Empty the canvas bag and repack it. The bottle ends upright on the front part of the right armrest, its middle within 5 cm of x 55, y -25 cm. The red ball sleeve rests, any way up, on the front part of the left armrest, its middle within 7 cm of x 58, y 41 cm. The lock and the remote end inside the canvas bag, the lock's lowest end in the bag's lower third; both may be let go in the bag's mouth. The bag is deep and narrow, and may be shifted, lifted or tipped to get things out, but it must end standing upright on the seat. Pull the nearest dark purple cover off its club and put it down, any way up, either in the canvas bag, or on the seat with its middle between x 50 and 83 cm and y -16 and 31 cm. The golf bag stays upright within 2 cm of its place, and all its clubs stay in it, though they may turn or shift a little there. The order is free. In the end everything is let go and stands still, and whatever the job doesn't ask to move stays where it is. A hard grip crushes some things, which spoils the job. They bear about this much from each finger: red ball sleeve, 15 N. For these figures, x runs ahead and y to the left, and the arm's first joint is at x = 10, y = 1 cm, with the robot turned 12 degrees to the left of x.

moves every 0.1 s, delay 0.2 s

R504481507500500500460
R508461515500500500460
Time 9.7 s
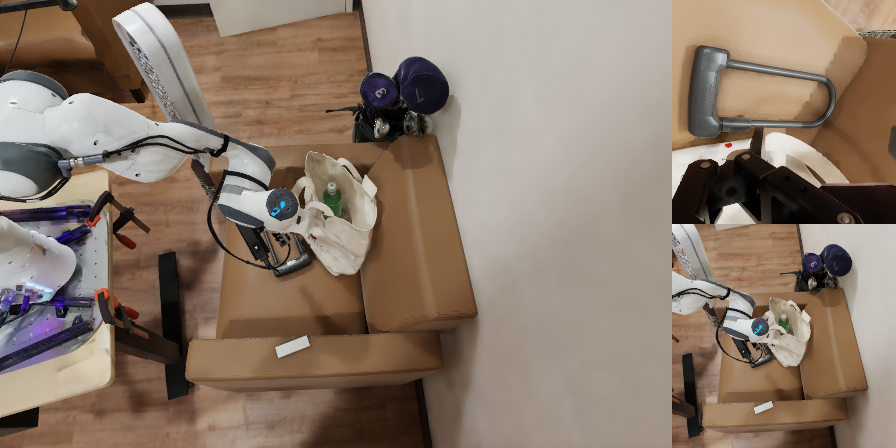C563 R451755379475592531446460574088e376617351

R513446523500500499463
R515436528499501498473
R518443530497502494482
R520454530496503491491
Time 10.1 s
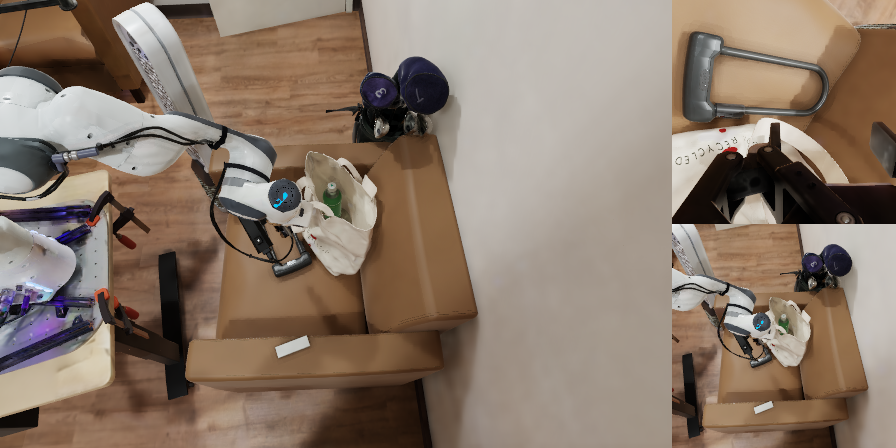C563 R454747383476592532446460574062e375615352

R515471522496502492500
R520483521495503489500
R526490522494504486500
R525493519494504486500
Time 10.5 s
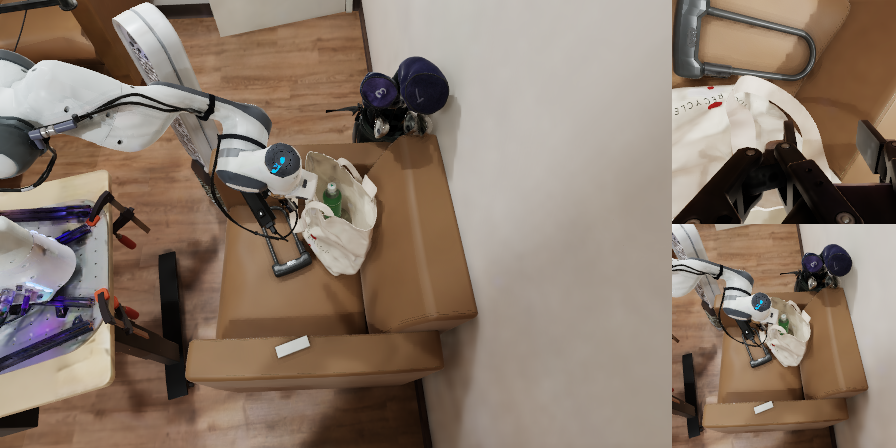C563 R460734393484594532444465575048e370610355

R527492524494505484500
R529492526494505483500
R526494522495505484500
R527496523494505484500
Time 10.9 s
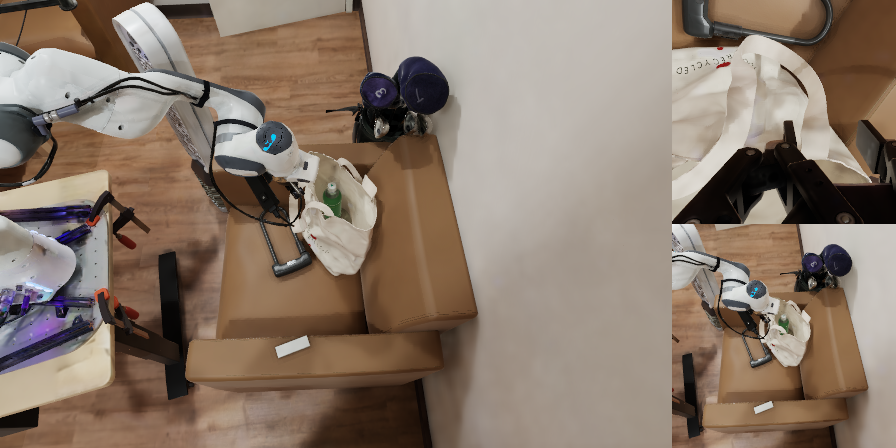C563 R468731401499596528443476579048e369610360

R530498524494505483500
R527499520495504485500
R528506522496504487500
R529511520496503490500
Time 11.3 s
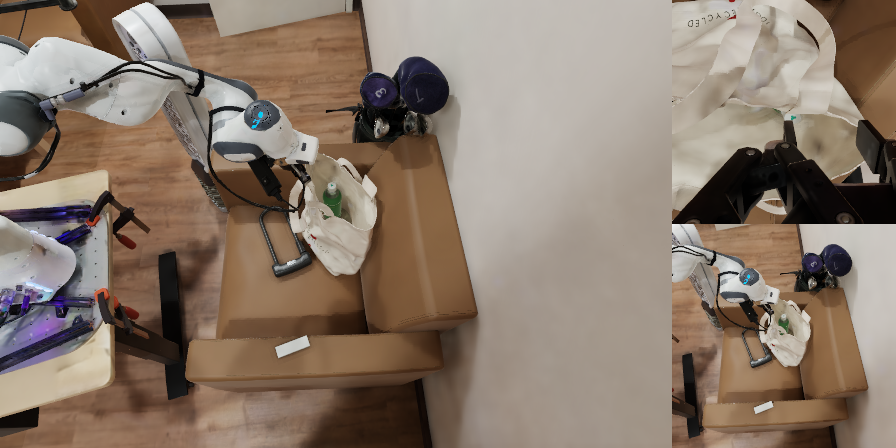C563 R475729409514596525443487581048e367610365

R529514517496503491500
R527517513497502493500
R523518510498502495500
R520517507498501497500
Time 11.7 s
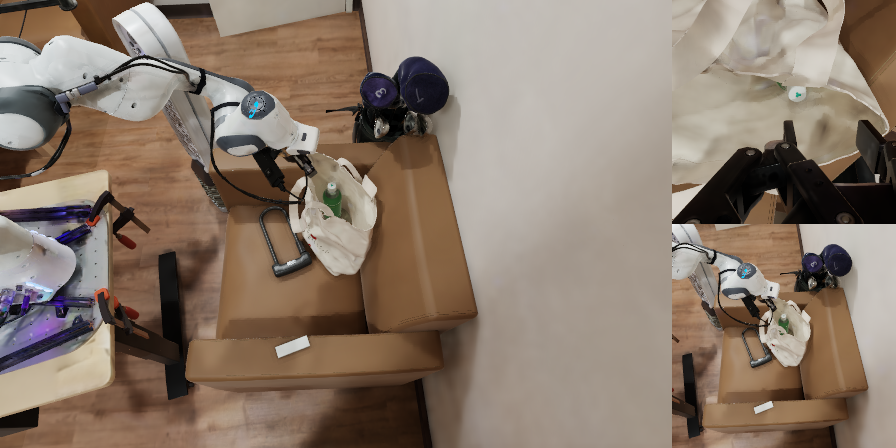C563 R481732416525595521445496583048e368615371

R518514505498501497500
R516511505
R515509505
R513508505
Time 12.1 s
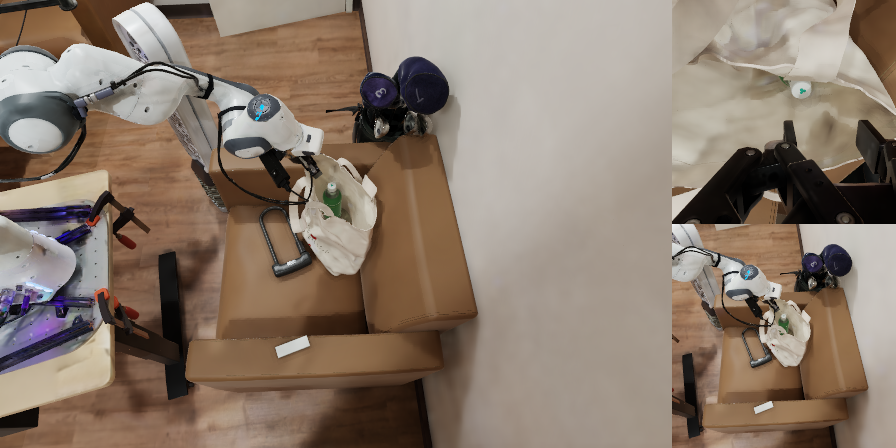C563 R485737418526594520445497584048e370621373

R513508504
R512508504
R510506503
R509504502
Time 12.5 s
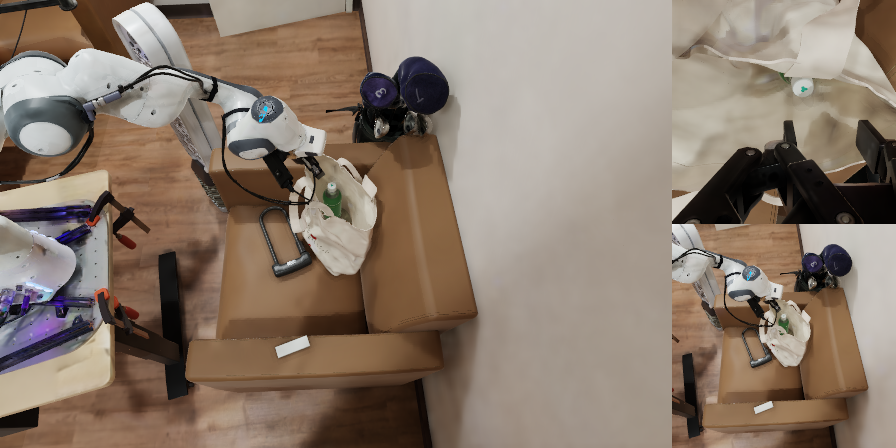C563 R486739419527594520445498584048e372624374

R508501501
R507500500
R506500500
R506500499
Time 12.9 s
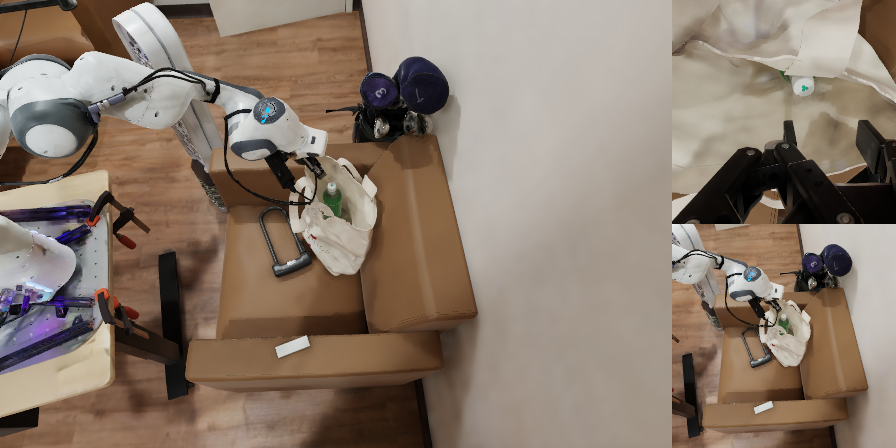C563 R487740420527594520445498584048e372626374

R505501500
R503501500
hold
hold
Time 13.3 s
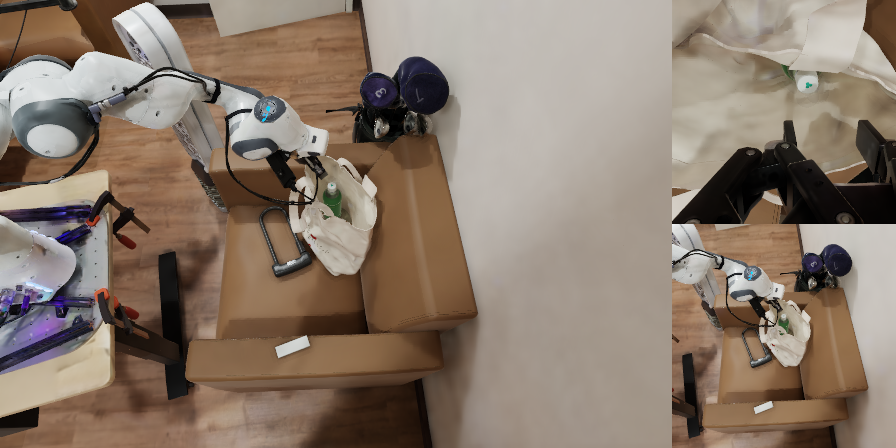C563 R489740420528594519446499584048e373626375

hold
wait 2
R501514502
R503529505
R504532506
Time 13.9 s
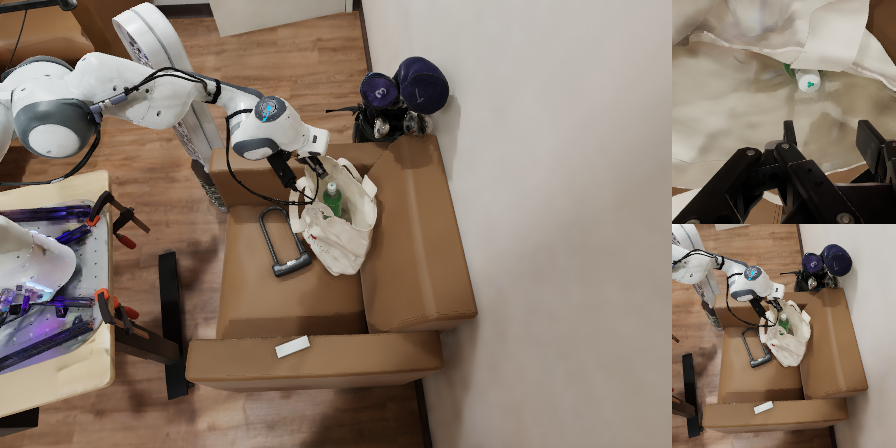C563 R489741420529594519446500584048e373628375

R506540509
R508543512
R509536512
R511538513
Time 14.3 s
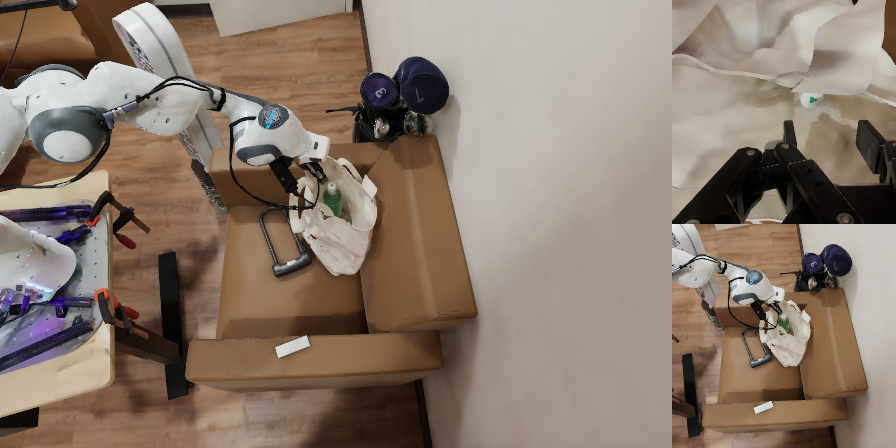C563 R489750420528594517446501584048e375634376

R512540513
R510531511
R511534510
R512533510
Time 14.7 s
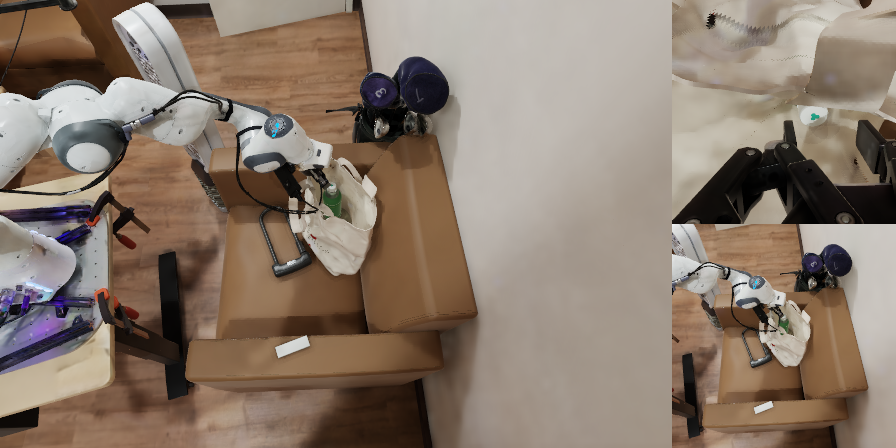C563 R491760423528594517445501584048e377644378

R512528508
R511527506
R510524503
R509521502
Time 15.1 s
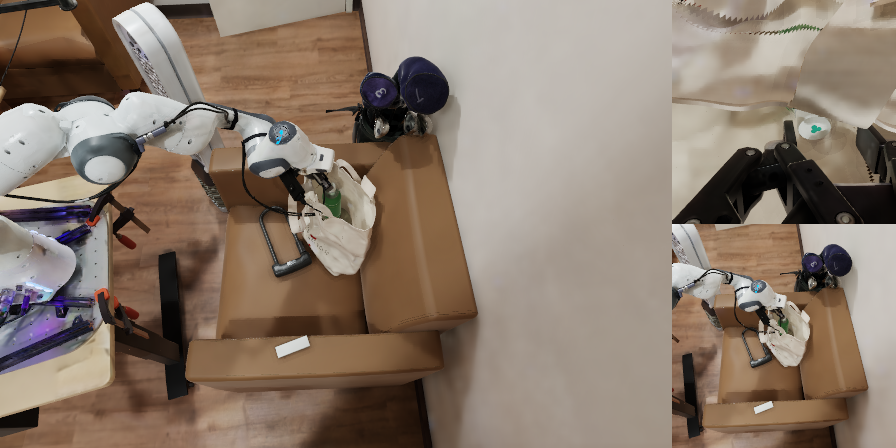C563 R493769426530594518446501584048e378655378

R508517503
R506513503
R505512504
R503512504
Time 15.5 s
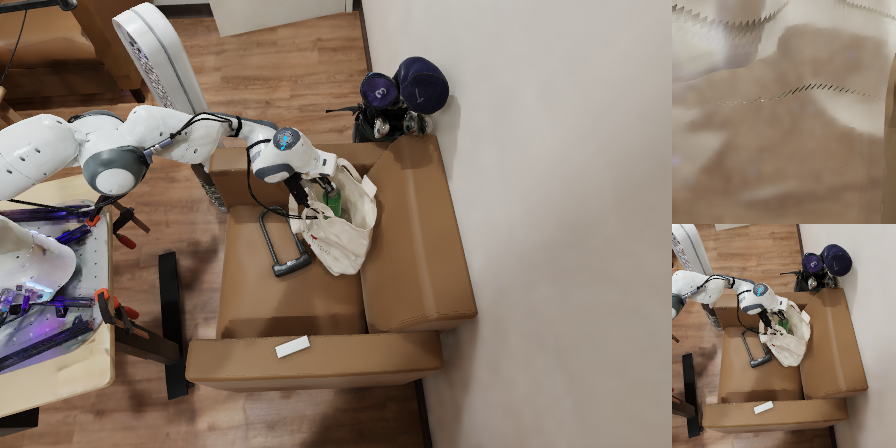C563 R495774426530594518446502584048e378663377

R502512505
R502513506502500502500
R501511506502500502500
R500508506502500502460
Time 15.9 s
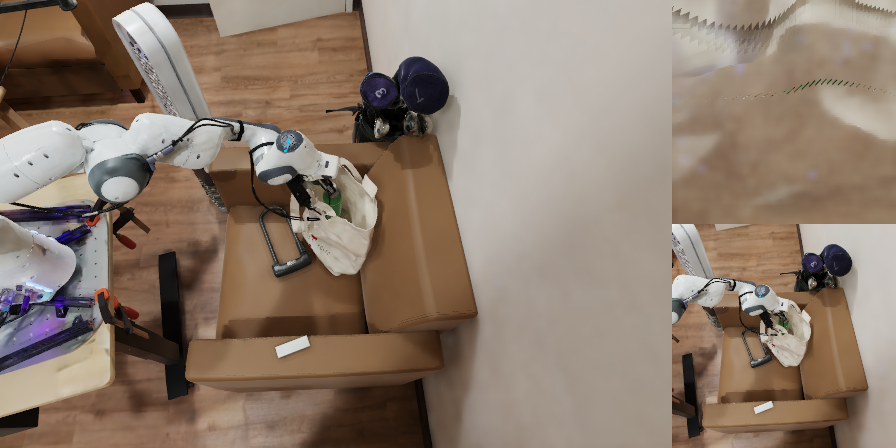C563 R497777426530594518445502584048e378669376

R498506506502501502460
R497504506502501502460
R497502505502501502463
R497502504501501502469
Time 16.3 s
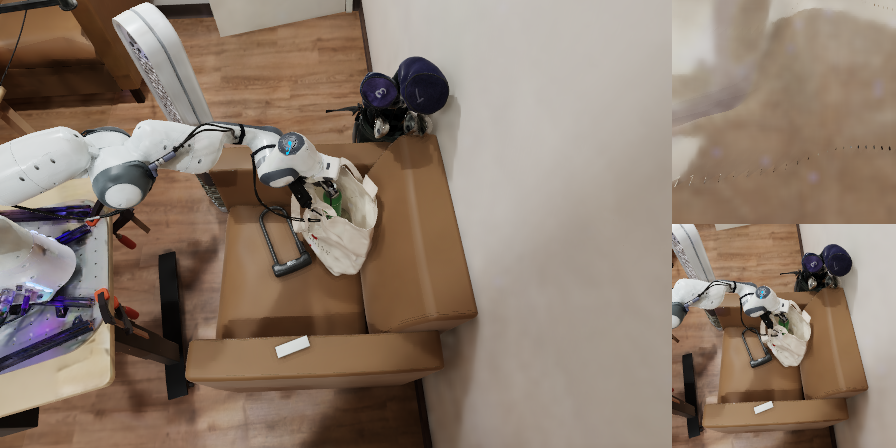C563 R497779426530594518445502584033e378673375

R497502504501500502470
R497502504501500502470
R497502504
R497502504
R497502504
R497502504
R497502504
R497502504
R497502504
R497502504
R497502504
R497502504
R497502504
R497502504
R497483501
R496464499
R495445496
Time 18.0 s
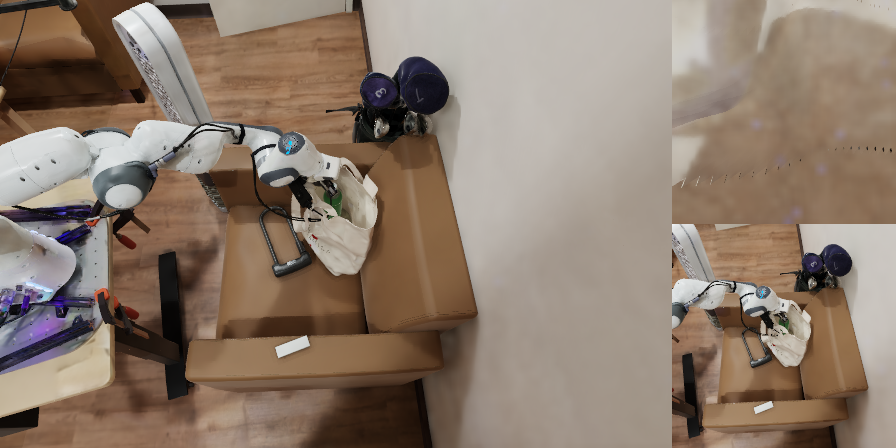C563 R497779426530594518445501584030e378673375

R495427494
R492416492
R488413490
R484411488501499503490
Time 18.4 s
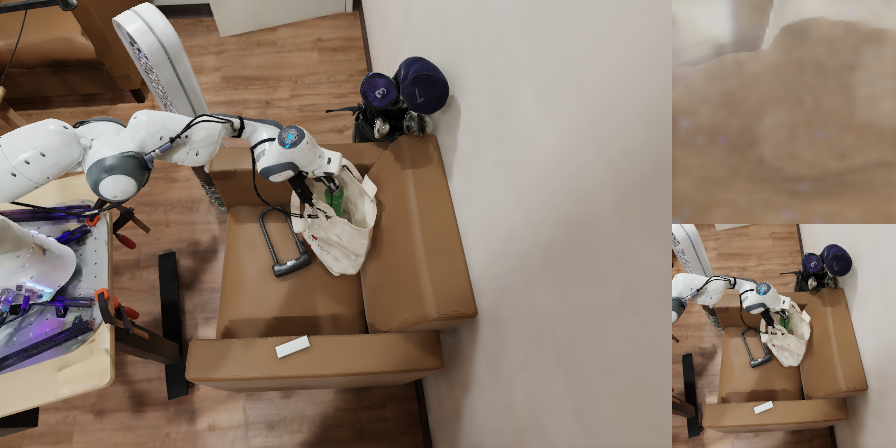C563 R498772426530594518446502584030e379666376

R482432490501499503490
R479433489501499503490
R476430488500498503490
R476421486500498503490
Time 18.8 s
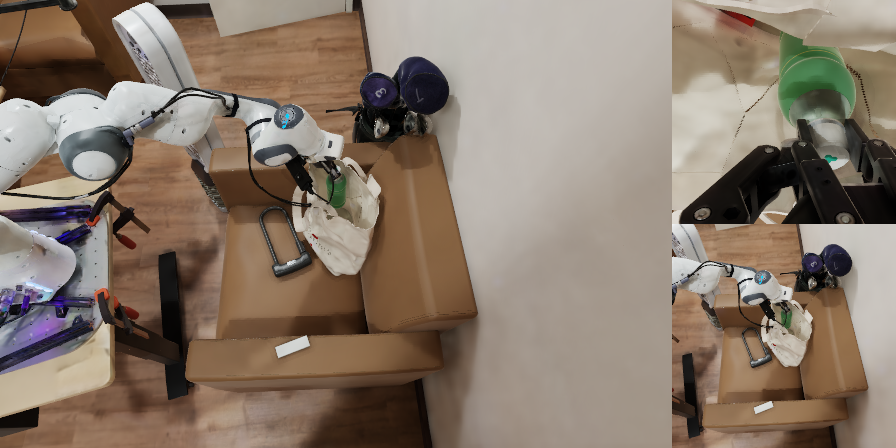C563 R500749424532593518447501585029e378645376

R477434488500498503490
R477429487500498503490
R476426486500498503490
R476419485500497503490
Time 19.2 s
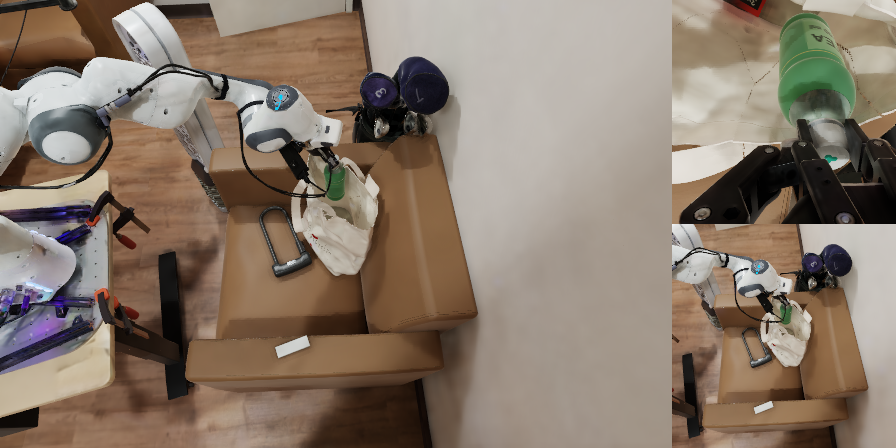C563 R499732422532593518447502585029e374631375

R477434487500497503490
R477431487500497503490
R476428487500497502490
R477420487500497502490
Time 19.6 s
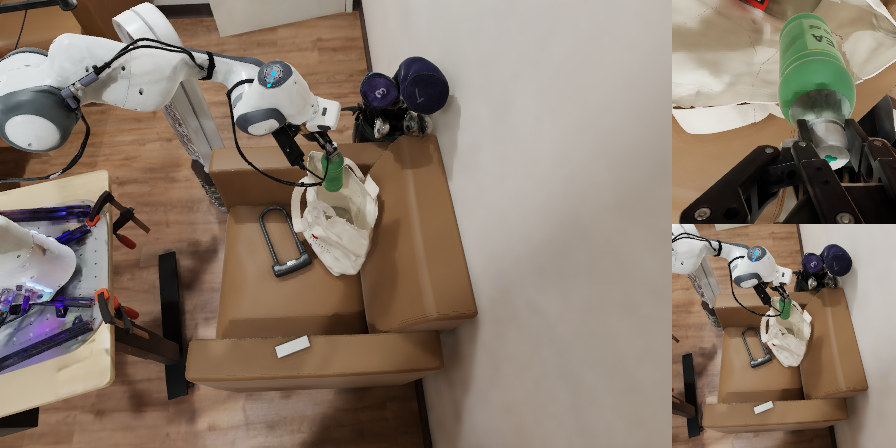C563 R497715420532593518447501585029e370620373

R475416484500498501490
R476435487
R475438484
R470449474500502502490
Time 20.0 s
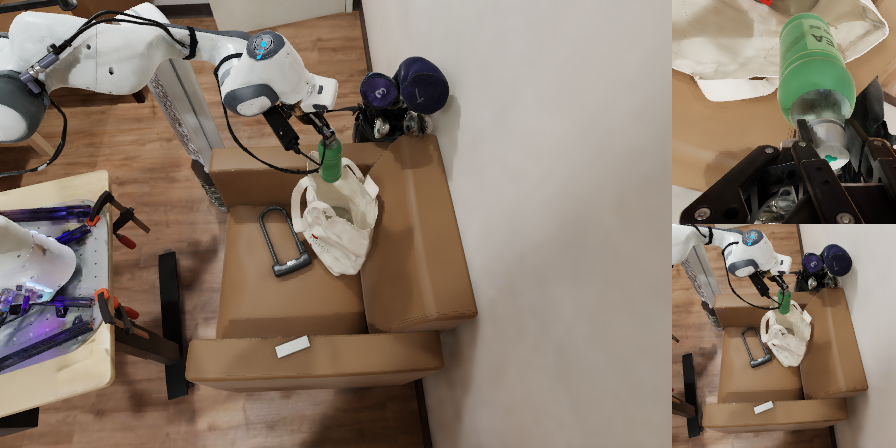C563 R496696417532593517446502584029e365610370

R465453464500504502490
R461464457501506502490
R457474453502507502490
R455482453502507502490
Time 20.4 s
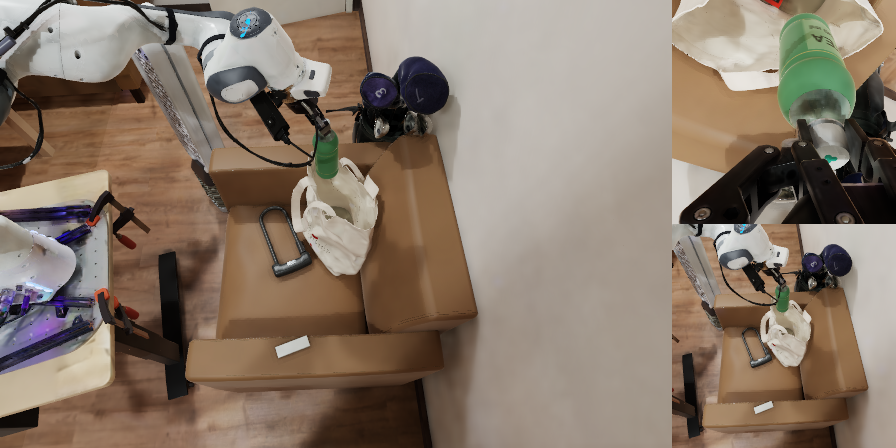C563 R492683410533593516449504586029e359602367

R462486467502504501490
R463488469502504500490
R464488469503505499490
R463487463503506499490
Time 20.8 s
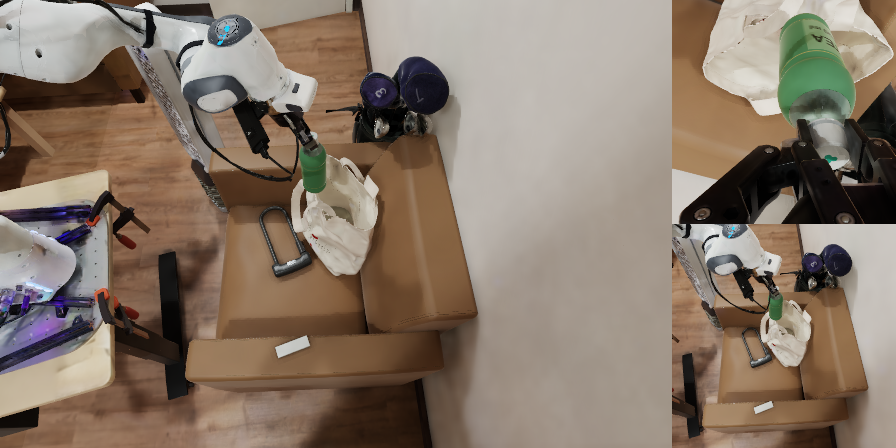C563 R485680397531594512455503589029e352594362

R468486471503505499490
R467486469503505499490
R466486468503505498490
R464488463502505498490
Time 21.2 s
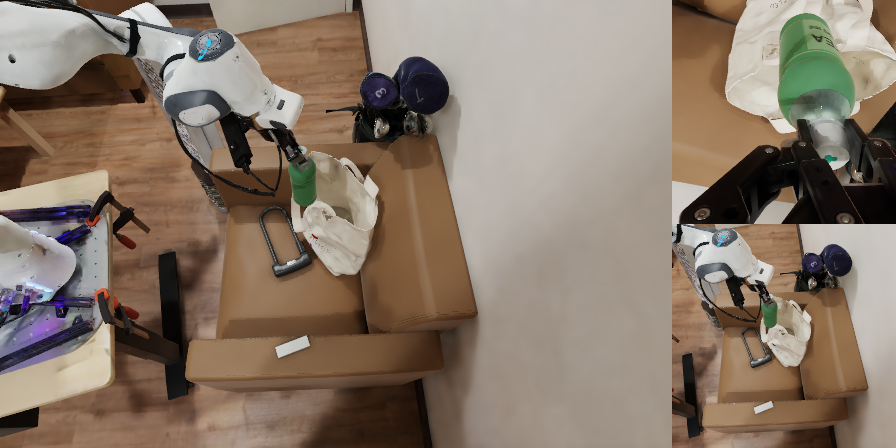C563 R479681387531594510462503592029e347589357

R468488472502504498490
R468489471503504498490
R468489470503504498490
R466490465503505498490
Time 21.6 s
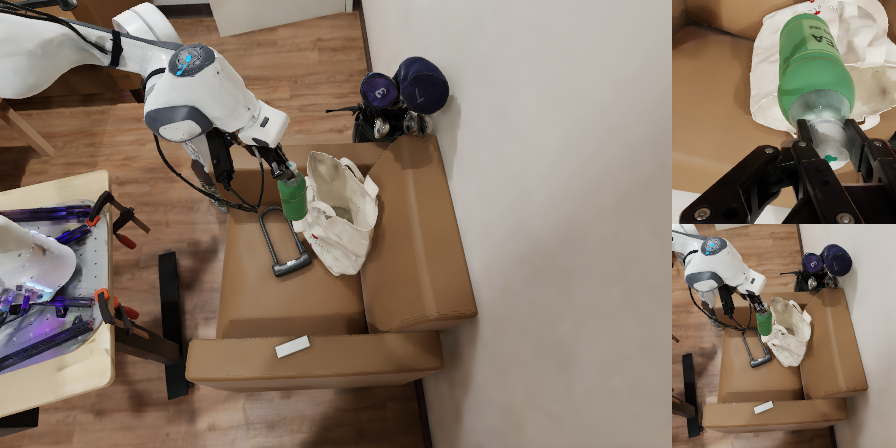C563 R473681376532594507468504595029e341585353

R471489473503504498490
R470490471504504498490
R470490470504504497490
R469492464503505497490
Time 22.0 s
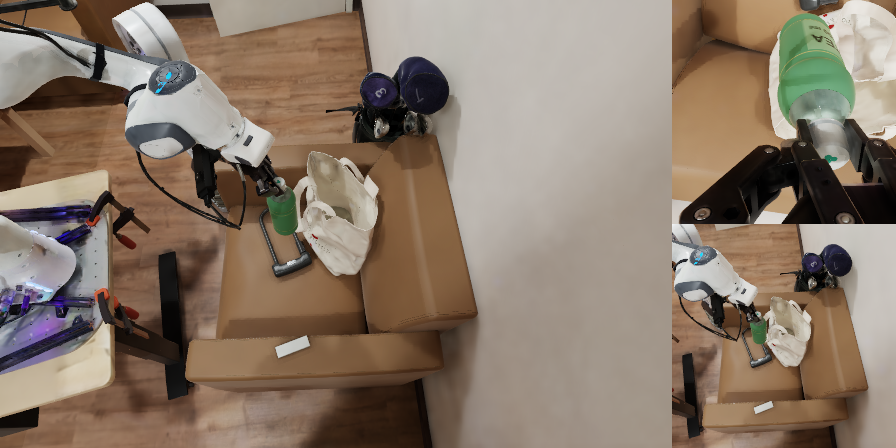C563 R468682366532595505474504596029e336582348

R474491472503504497490
R473492470503504498490
R473492469503504497490
R472493464503505497490
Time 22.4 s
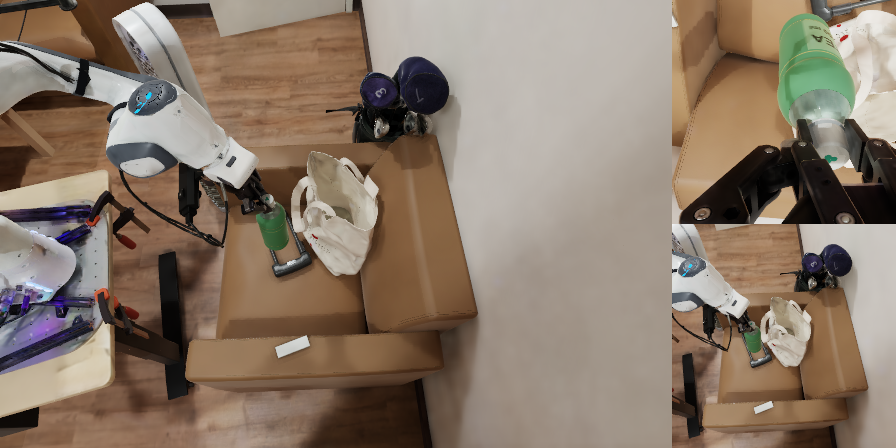C563 R462683355532595503480504598029e332580344

R476492473503503497490
R475493472503503497490
R475493471503504497490
R473495466503505497490
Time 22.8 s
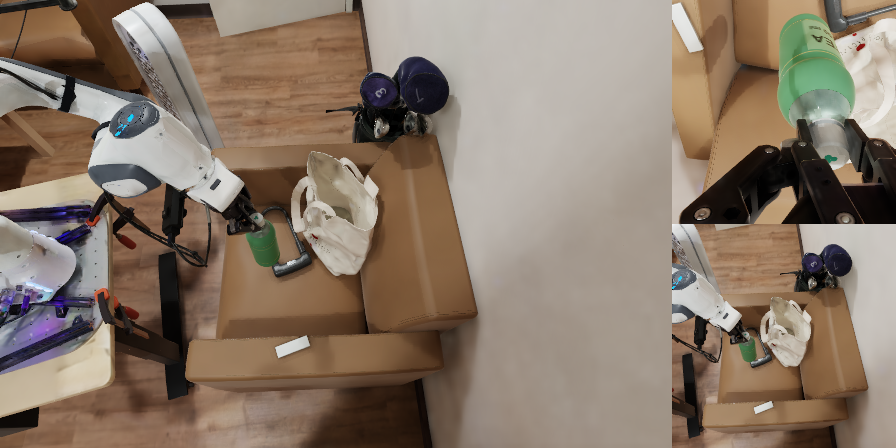C563 R457685345532595501486504599029e328579339

R477494473503503497490
R477494472503503496490
R476494471503503496490
R475495466503504496490
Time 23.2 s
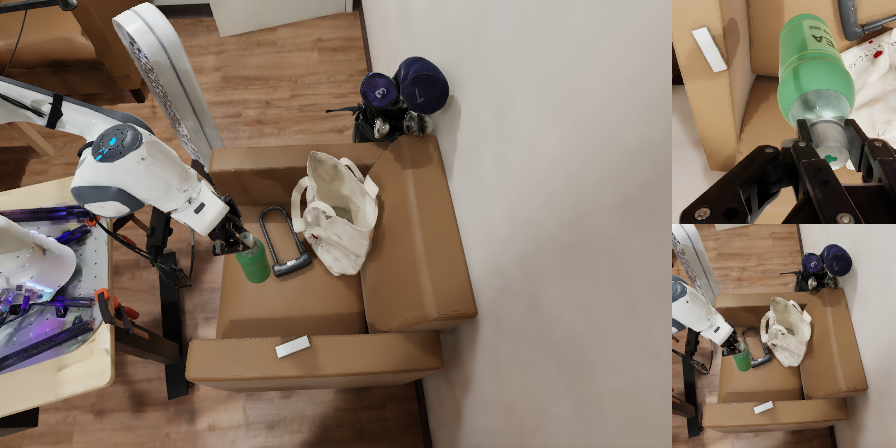C563 R452687334532595499492503600029e325578336

R478493474503503497490
R478493472502503497490
R478493472502503496490
R476495467502504496490
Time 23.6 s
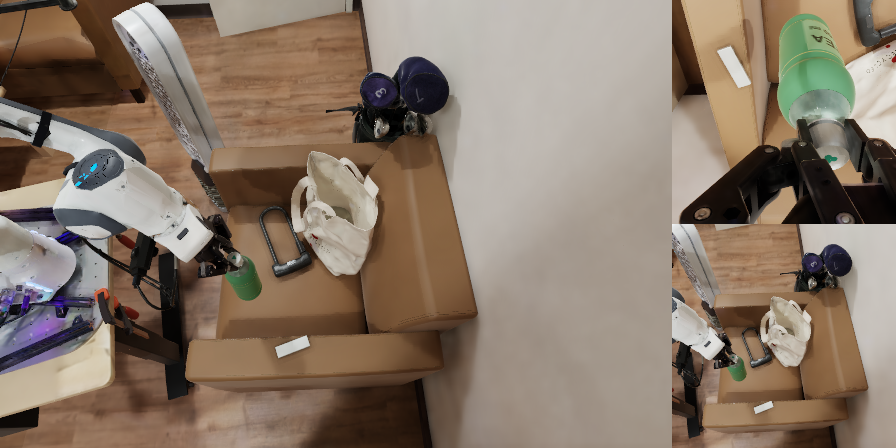C563 R447690323532595498498503600029e322578333

R480494475502503496490
R479494473502503496490
R479494472502504496490
R477496467502504496490
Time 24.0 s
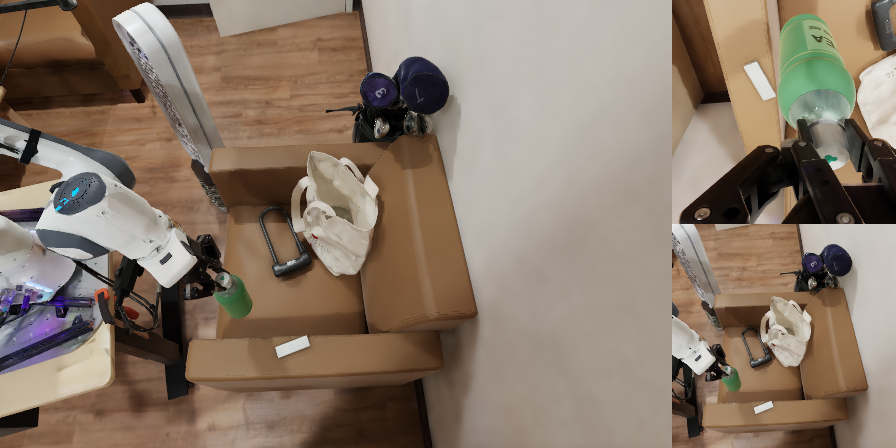C563 R442692313532595495504504600029e319577331

R481494475502503496490
R480495474502503496490
R480495472502502496490
R479496467502503496490
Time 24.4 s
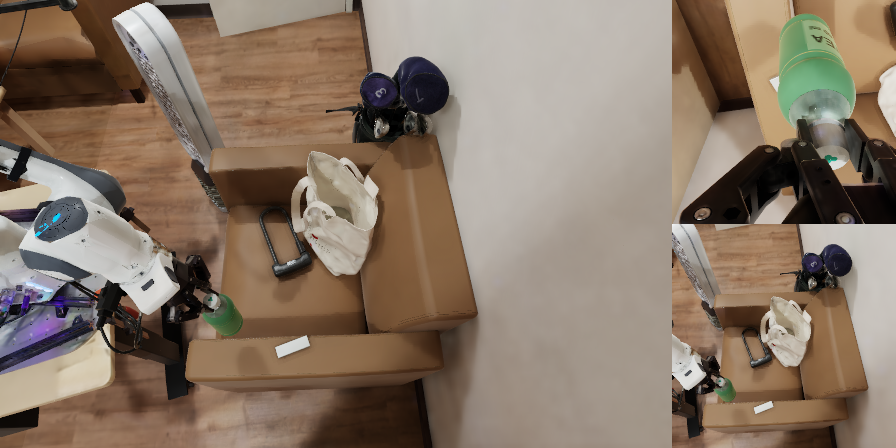C563 R436694302531595493511503599029e317577329

R482494474502501496490
R482497474501501495490
R482500474501501495490
R483501474502502495490
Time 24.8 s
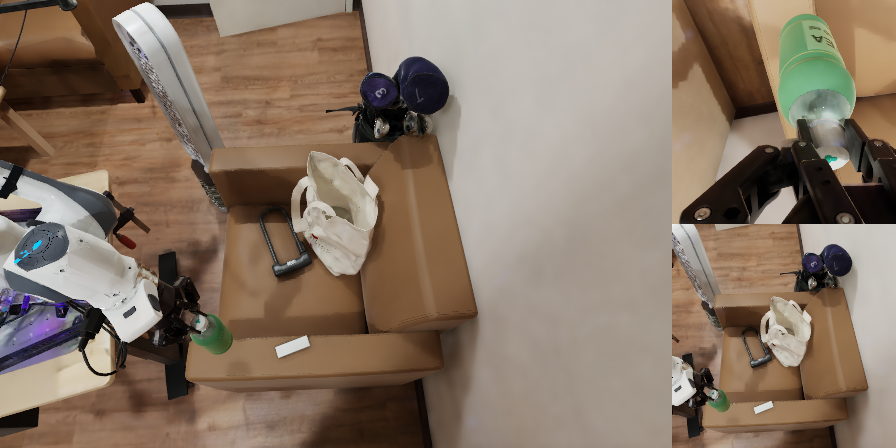C563 R431696292531595492517503598029e316577327

R485510478502501496490
R489516484502500496490
R494518490501500496490
R498520497500499497490
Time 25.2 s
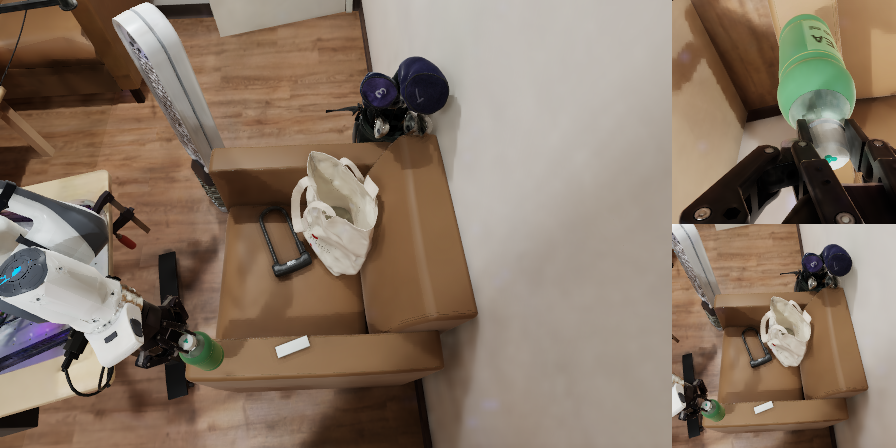C563 R426699283531595491521503598029e316578326

R502518501500498497490
R504515504500497497490
R504511503500497497490
R504508502500498497490
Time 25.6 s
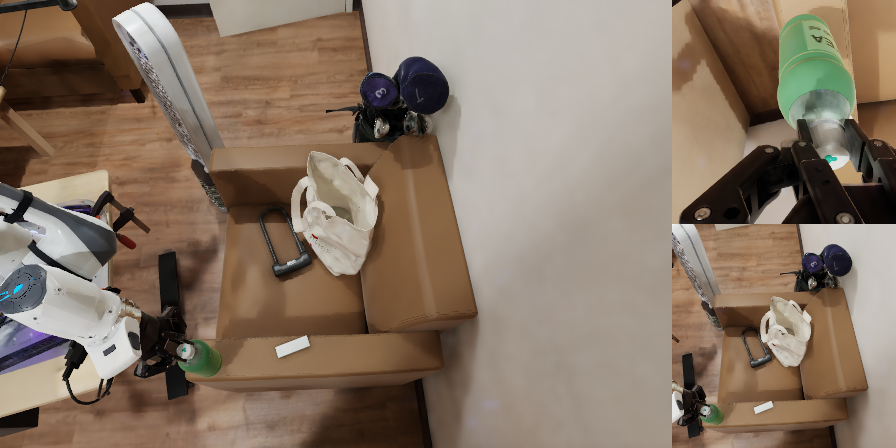C563 R424706280532594491523502597029e321578327

R503506501500498497490
R503505501500498497490
R504504501499498497490
R504502501499498497490
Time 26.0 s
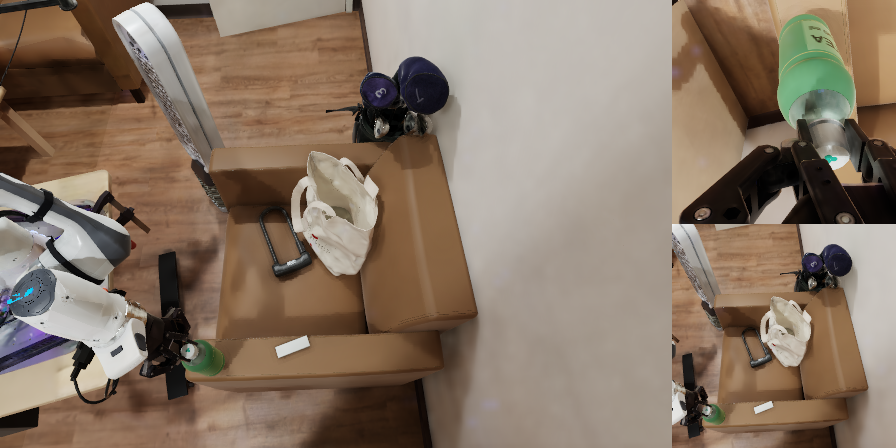C563 R424710281532594492523501597029e326579330

R505499501499498497490
R505497501500498497490
R505495502500498497490
R506493502500498497490
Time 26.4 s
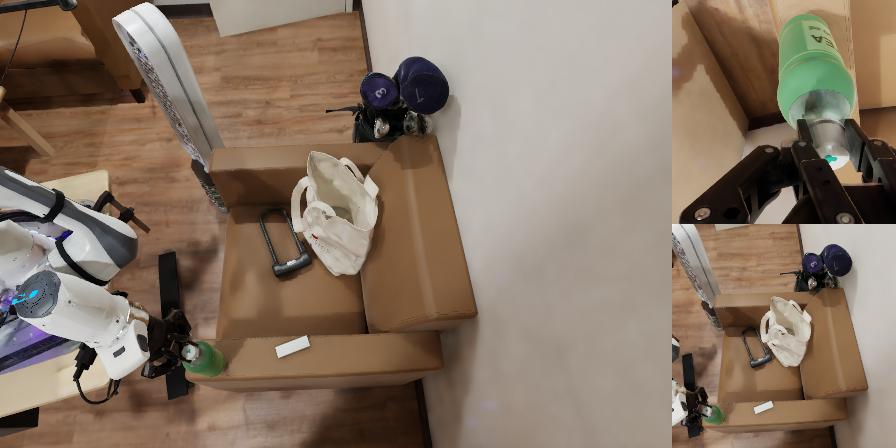C563 R423713281531595491523502597029e329580331

R507493502500498497490
R507493502500498497490
R506494502500498497490
R503495502
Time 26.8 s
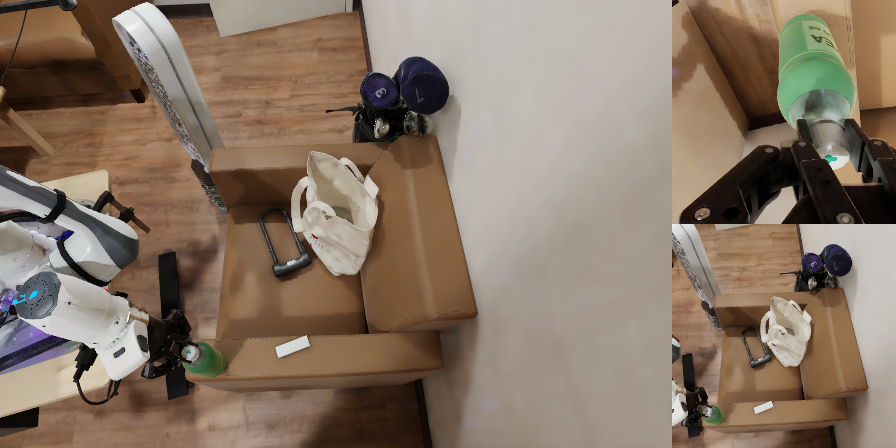C563 R424713280532594491522502597029e329580331

R501497502
R499498501
R499498501
R499498501
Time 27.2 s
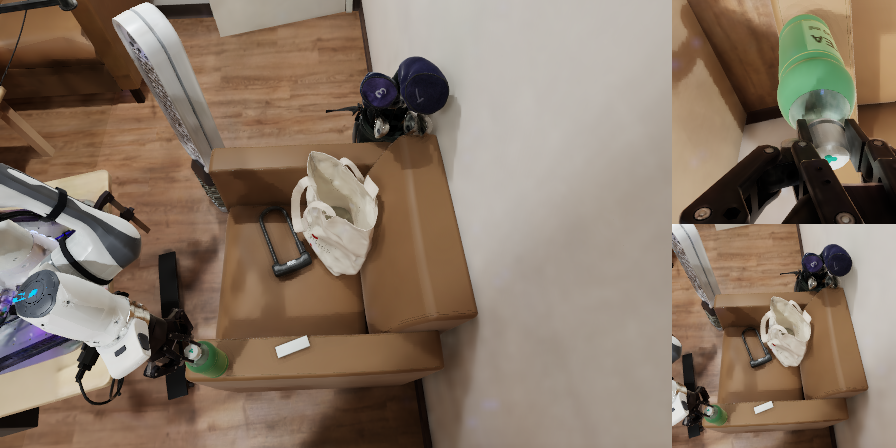C563 R425712281533594491521502598029e329580331

R499498501
R498498501
R498499501
R497500501
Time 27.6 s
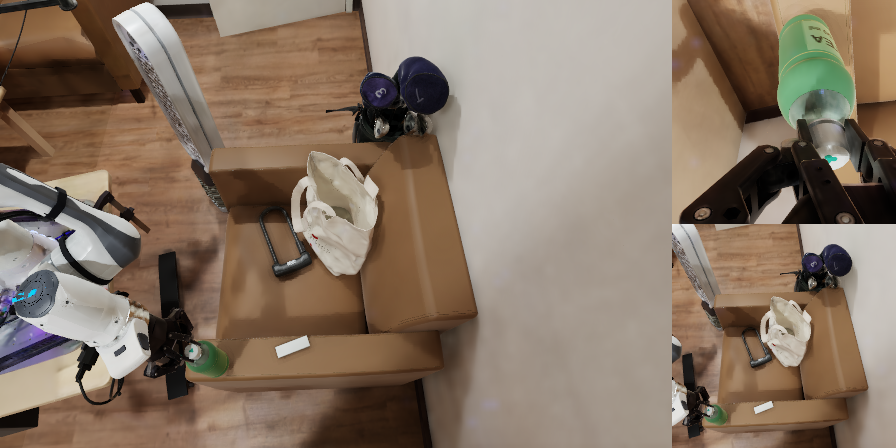C563 R426711281534594491521502598029e329580331

R497501501
R497502501
R497502501
R498501501
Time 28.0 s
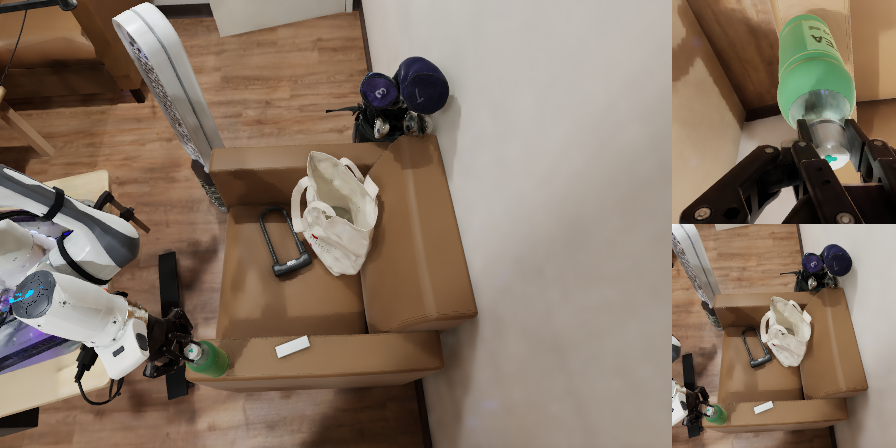C563 R425711281534593491521501598029e329579331

hold
hold
hold
hold
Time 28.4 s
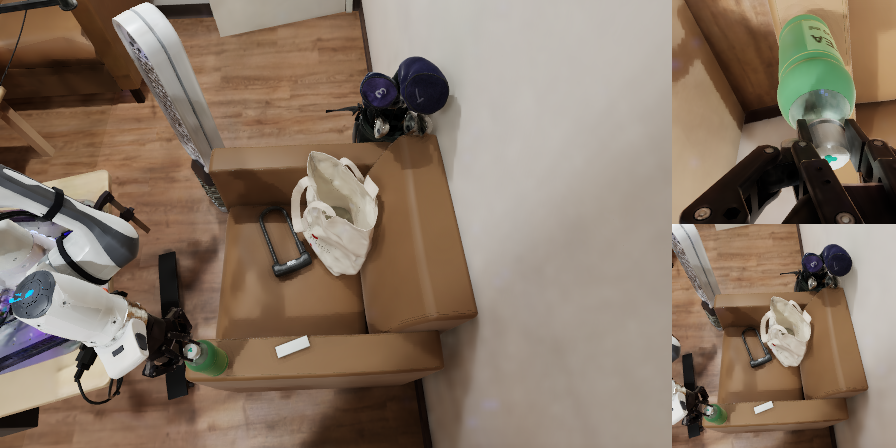C563 R425711281534594492521501598029e328579331

hold
hold
R498506499501501499490
R496510499502501498490
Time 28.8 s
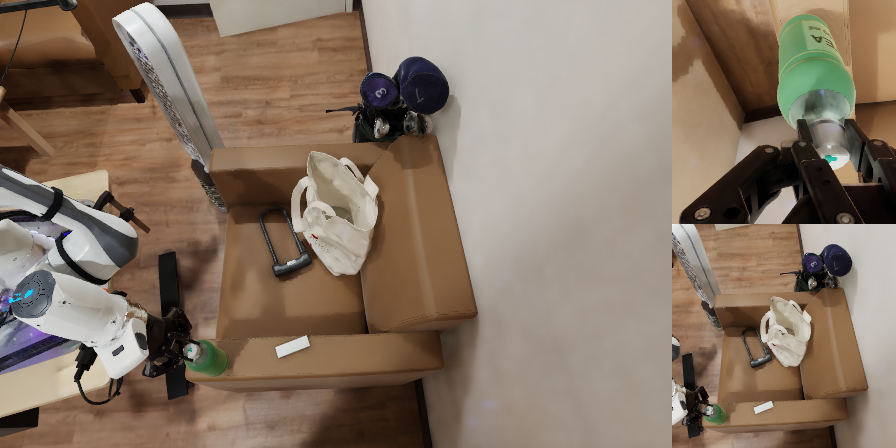C563 R425711281534594492520501598029e328579331

R495512498503500498490
R497513497
R498514496
R500515496500500500490
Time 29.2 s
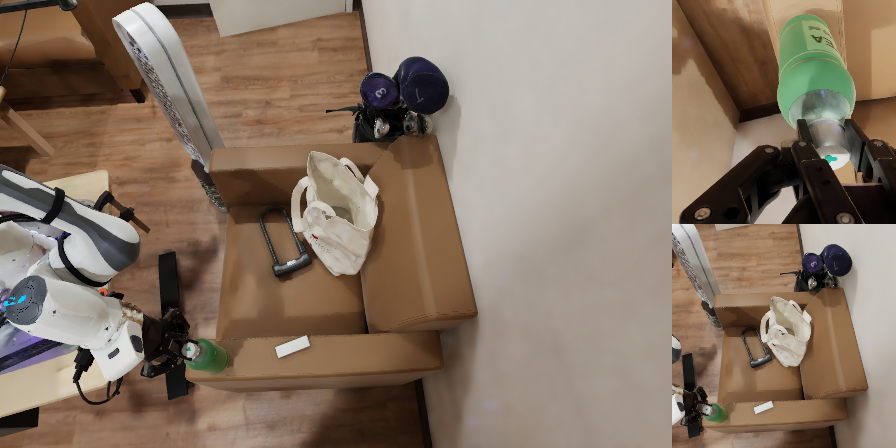C563 R423712282536593495521498598029e328579331

R502515497
R504516496
R506513495
R507510494
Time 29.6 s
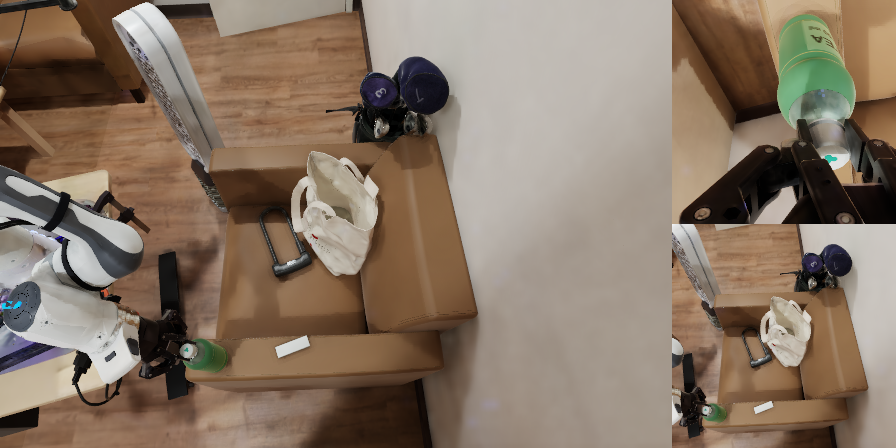C563 R422715282537593496520496598029e330580332

R507508494
R506508495
R506508495
R506508495
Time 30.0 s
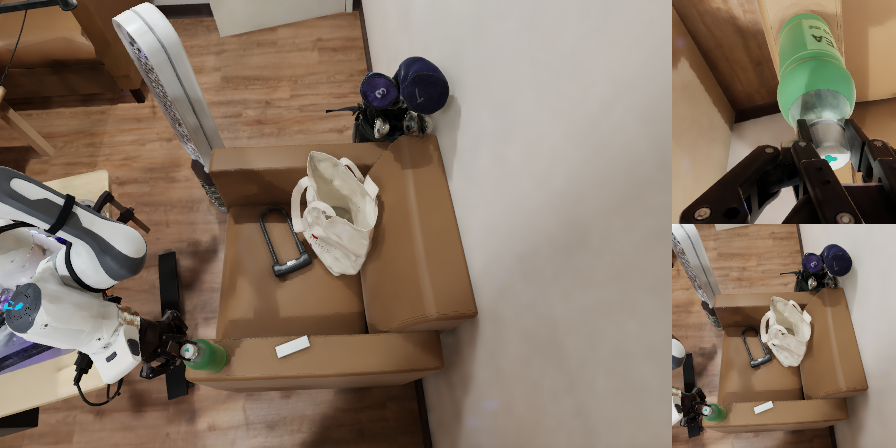C563 R422716282538592496520496598029e331580332

R505508495
R503508496
R500509497
R497509497
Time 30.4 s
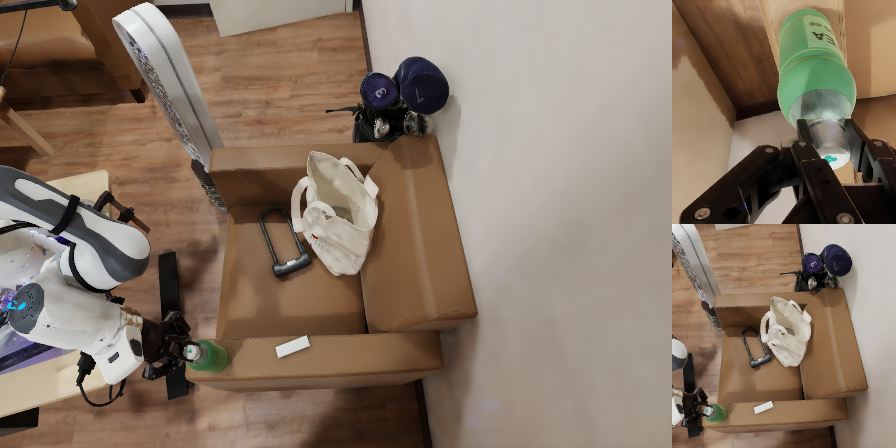C563 R424716281539592495520496598029e333581333

R496509498
R495509498
R495509498
R495509498500500503528
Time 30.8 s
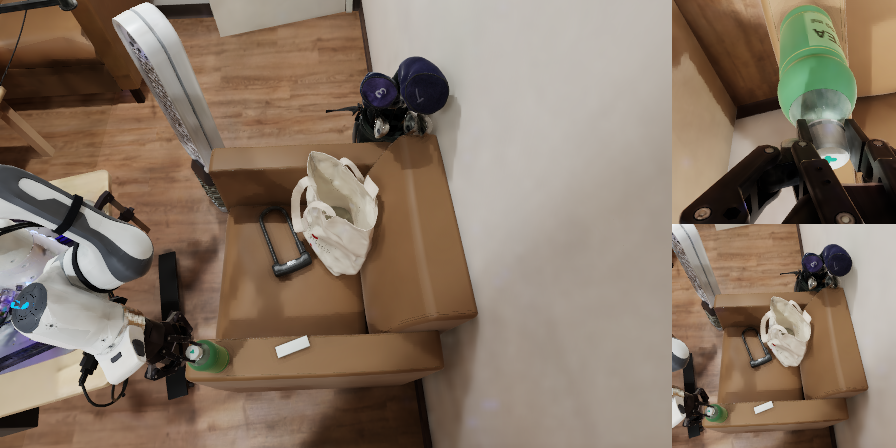C563 R425715281539592495520497598029e334581333

R494509498500500503528
R494509498500500503528
R495508499500500502521
R496505500500500501512
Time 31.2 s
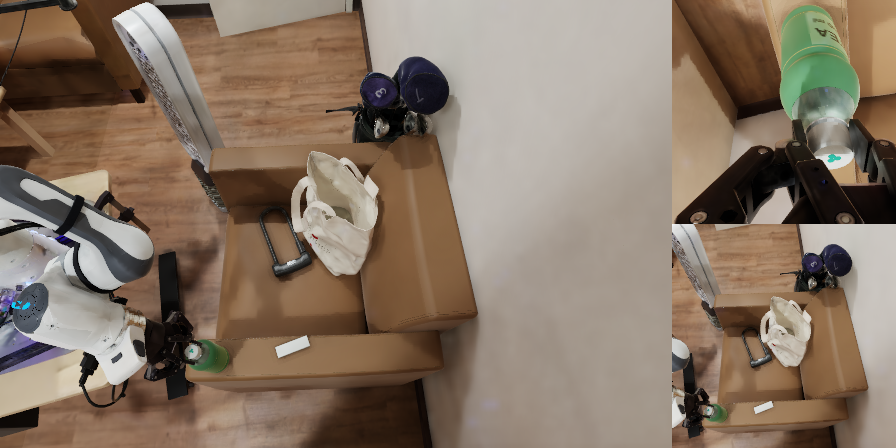C563 R424716281538592495520497598040e334581333

R498501501
R499499502
R500498502
R500498502
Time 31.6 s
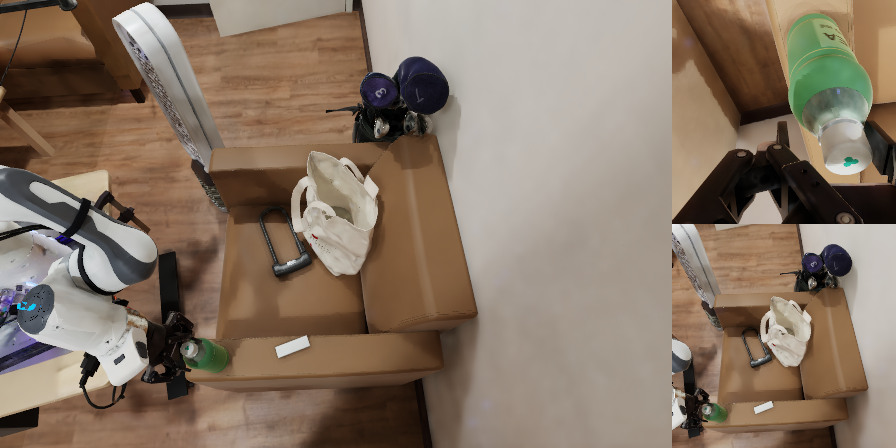C563 R423718280536593494520498598057e336582334

R500498502
R500498502
R500498502
R500498502
